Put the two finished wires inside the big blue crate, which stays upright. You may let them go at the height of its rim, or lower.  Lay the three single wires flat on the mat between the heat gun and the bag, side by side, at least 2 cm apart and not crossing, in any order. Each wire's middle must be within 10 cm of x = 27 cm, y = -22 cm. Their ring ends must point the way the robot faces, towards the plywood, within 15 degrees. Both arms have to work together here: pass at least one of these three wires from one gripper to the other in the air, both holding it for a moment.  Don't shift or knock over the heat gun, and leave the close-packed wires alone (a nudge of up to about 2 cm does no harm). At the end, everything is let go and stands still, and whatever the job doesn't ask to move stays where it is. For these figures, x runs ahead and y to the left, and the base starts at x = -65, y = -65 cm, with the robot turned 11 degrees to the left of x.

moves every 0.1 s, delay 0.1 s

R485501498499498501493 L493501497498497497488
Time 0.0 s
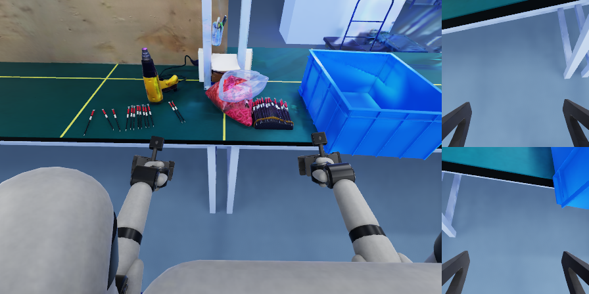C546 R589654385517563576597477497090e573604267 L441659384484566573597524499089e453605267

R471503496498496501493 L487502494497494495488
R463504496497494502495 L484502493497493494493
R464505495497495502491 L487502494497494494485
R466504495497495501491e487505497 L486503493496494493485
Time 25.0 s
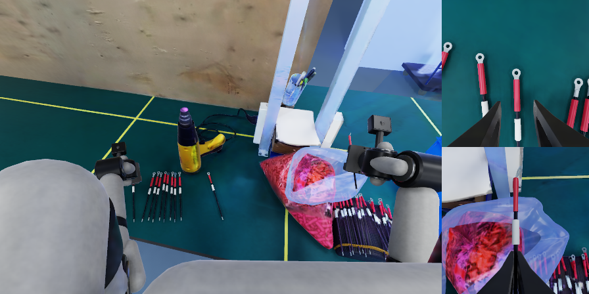C545 R596614353518567572597501475003e570609250 L420663373484582554596500529031e456602272

R540486488502510499498
R525489493502507499498
R525490493501506500498
R530488491501507500498
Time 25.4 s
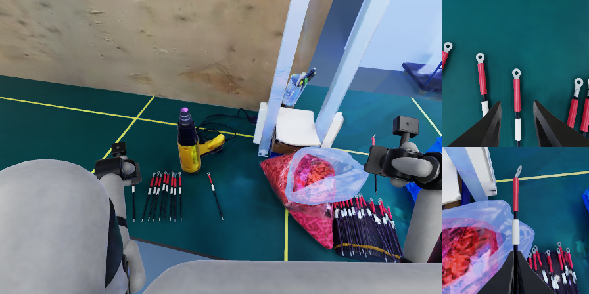C545 R608611349526567570594500465003e571609250 L420663373484582554596500529031e456602272

R539486489502510499498
R523492494501506500498
R524494492501506501498
R530491490501508501498
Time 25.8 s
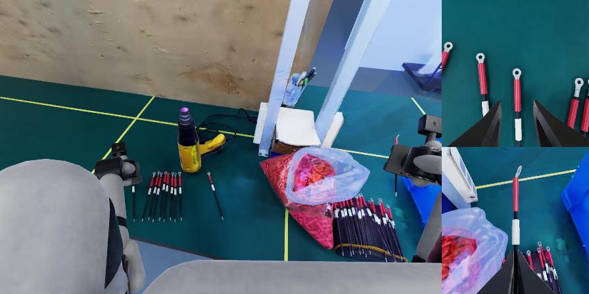C545 R619607345533566568590500456003e572608252 L419663373484582554596500529031e456602272

R538490487501510500498
R524492493501506500498
R525493491501506500498
R530493488501508500498
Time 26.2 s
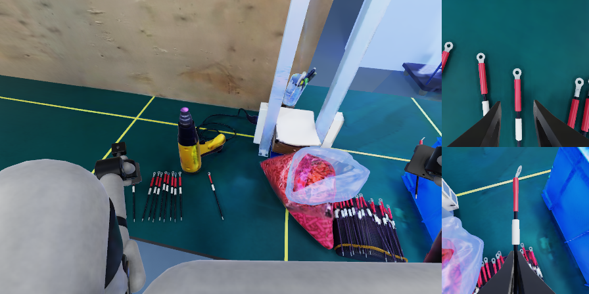C545 R630605341539565565585500448003e574607254 L419663373484582554596500529031e456602272

R539492484501510500498
R525494491501506500498
R526494489501505499498
R530494486501504500498
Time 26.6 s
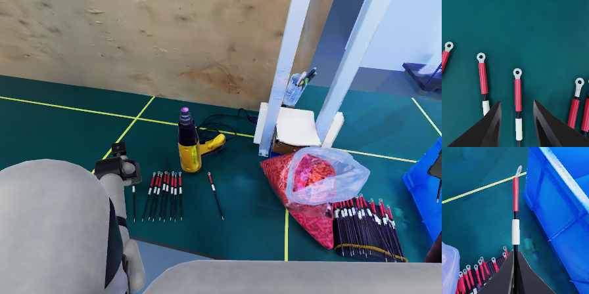C545 R640603336545565561580501440003e576606255 L420663373484582554596500529031e456602272

R538493481500506500498
R526493489501503499498
R524494490501502499498
R529496484501503500498
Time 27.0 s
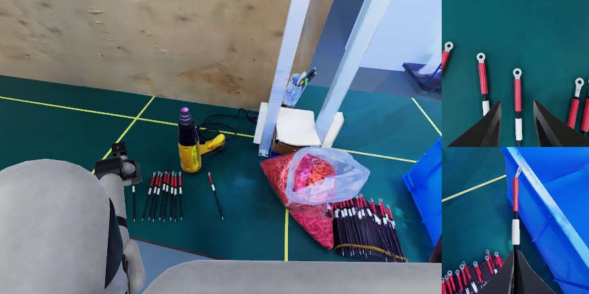C545 R651602330548566558577501436003e581604253 L419663373484582554596500529031e456602272

R537497478500504500498
R524497486
R524497486501502499498
R528498484501503499498
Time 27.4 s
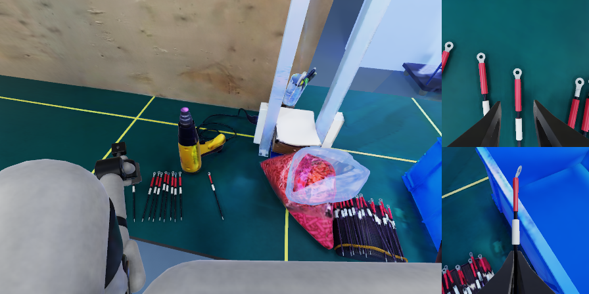C545 R661602323549566557575501434003e586602250 L420663373484582554596500529031e456602272

R536499476500505499498
R524498484
R525497484501502499498
R529498482501503499498
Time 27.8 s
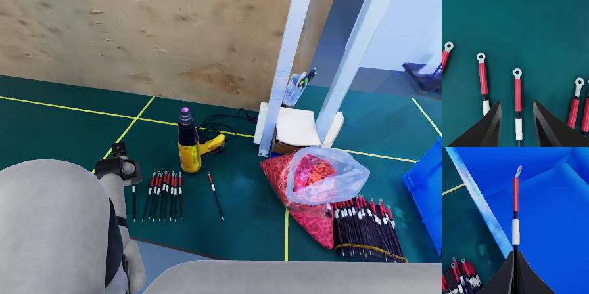C545 R671602317551566555572501431003e591599247 L420663373484582554596500529031e456602272

R536498475500505499498
R524497485e513491489
R525499485501502499498e512491489
R530504482500503499498
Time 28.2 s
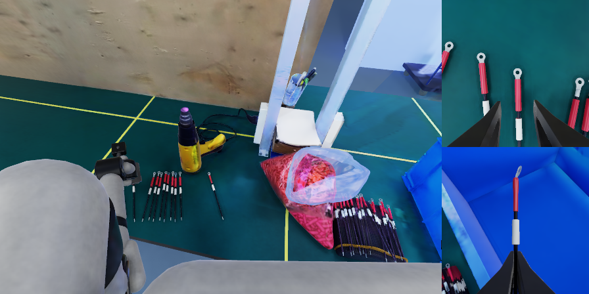C545 R681603310553566553570501429003e595596243 L420663373484582554596500529031e456602272

R536507476500505499498
R524503484500503499498
R520509488499502500498
R521517490497501502498
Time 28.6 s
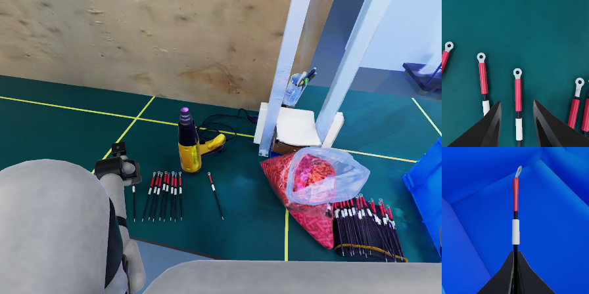C545 R691606304554567550567501426003e599594241 L420663373484582554596500529031e456602272

R522523489496501503498
R516519493497500503498
R513513496
R510511498499500500498
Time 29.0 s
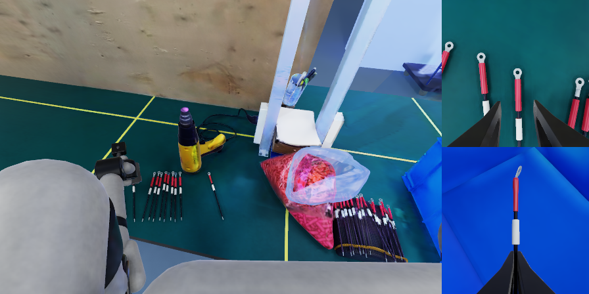C545 R697615300552572547566501425003e602591241 L420663373484582554596500529031e456602272

R507511499499500501498
R506508499499500501498
R506505500
R505503502500499500498
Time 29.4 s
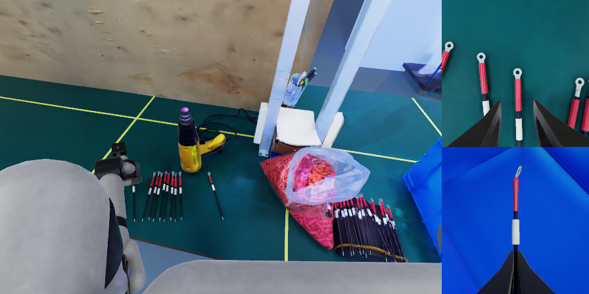C545 R699620299550574545566501425003e603590241 L420663373484582554596500529031e456602272

R505504501
R506503501499500500498
R505503501
R504500502
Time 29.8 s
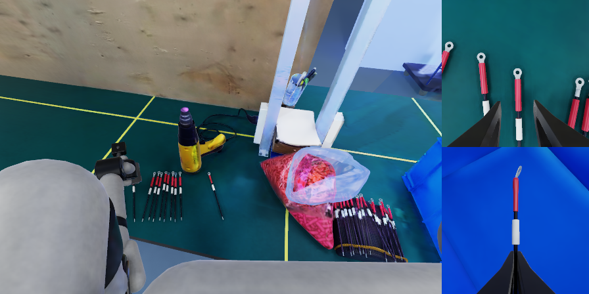C545 R700623299549576544566501425003e603590241 L420663373484582554596500529031e456602272

R504497502
R503497502
R503496502
R503496501
R503496502
R502497502
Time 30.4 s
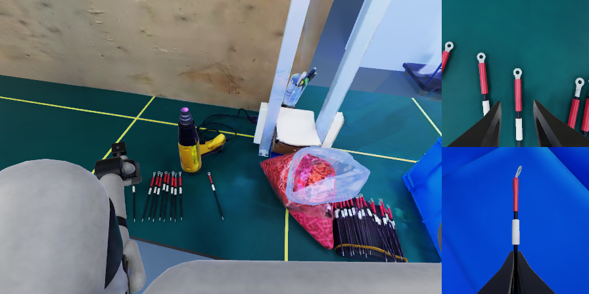C545 R700623299549575544566501425003e604589242 L420663373484582554596500529031e456602272

R501498501
hold
hold
hold
R500500500500500500524
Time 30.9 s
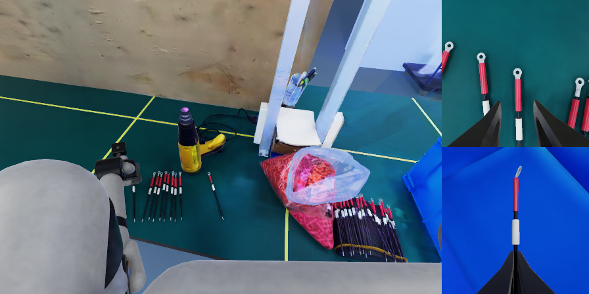C545 R701623299549575544566501425003e604589242 L420663373484582554596500529031e456602272

R500500500500500500524
R500500499500500500519
hold
hold
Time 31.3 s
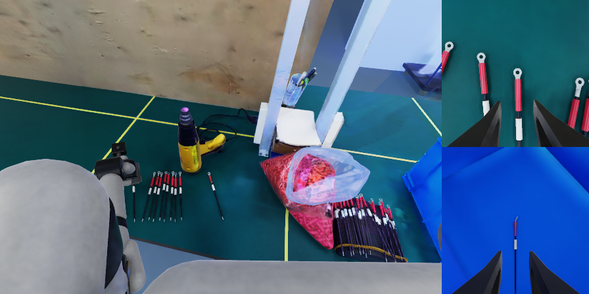C545 R701623299549575544566501425026e604589242 L420663373484582554596500529031e456602272

hold
hold
R495486502502500498500
R489472503504500496500
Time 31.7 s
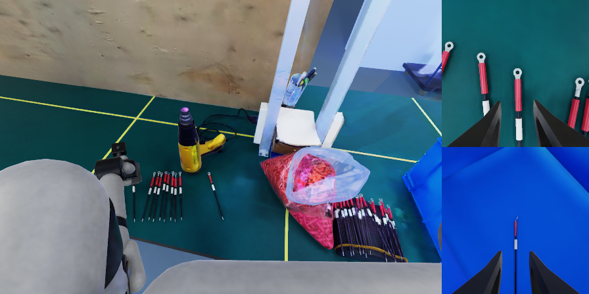C545 R700621300550574545567501425026e603590242 L420663373484582554596500529031e456602272

R486465503504500495500
R481473504503500497500
R477479506502500498500
R475477509503500497500
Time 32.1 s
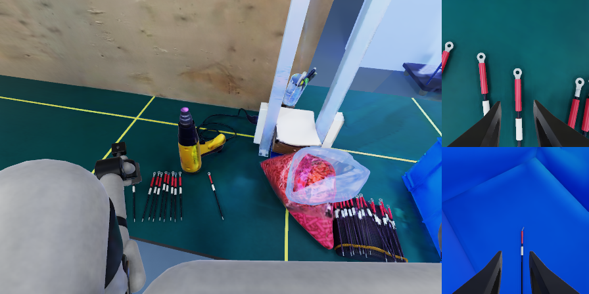C545 R694608303554568550568500426026e600592241 L420663373484582554596500529031e456602272

R483484506502501498500
R480491510502500499500
R473495514501498500500
R466494520500497501500
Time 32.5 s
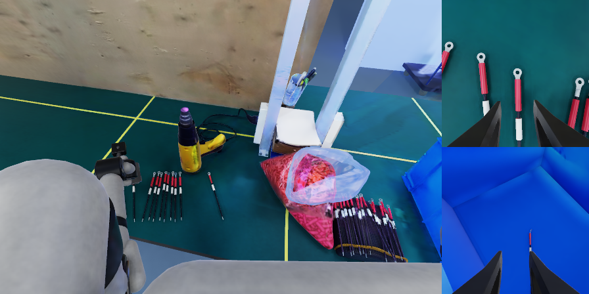C545 R686602307555565552569500427026e596595242 L420663373484582554596500529031e456602272

R477496515
R477498516500498501500
R473500517500498500500
R465502523500496501500
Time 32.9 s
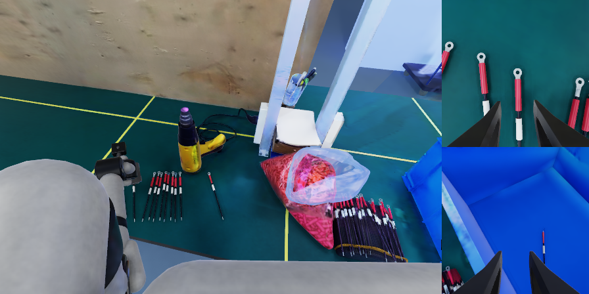C545 R676601314554565554571500429026e593598245 L420663373484582554596500529031e456602272

R475501515
R477500514500498500500
R472500517500498500500
R465501522500497501500
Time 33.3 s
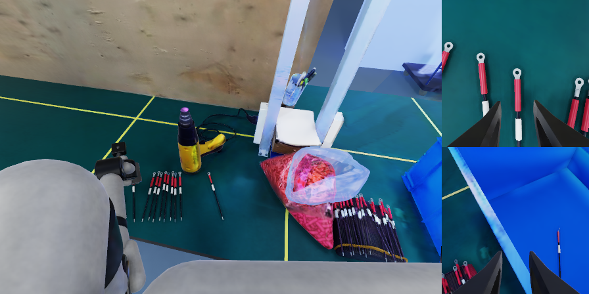C545 R666601321551565556574500433026e588601248 L420663373484582554596500529031e456602272

R477499514
R477500513500498500500
R473501514
R464503519499497500500
